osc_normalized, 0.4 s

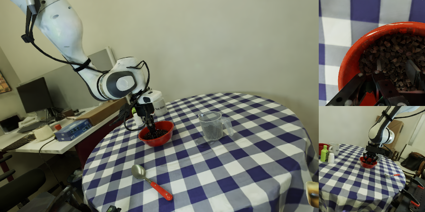R 543 1 28, 0 -1 -100, 74 67 -1, 41. Camera 88 -415 343, 77 57 -29, 50 -82 -30

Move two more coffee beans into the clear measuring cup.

[0.000, -0.002, 0.014, 0.000, 0.000, 0.000, 0.98]
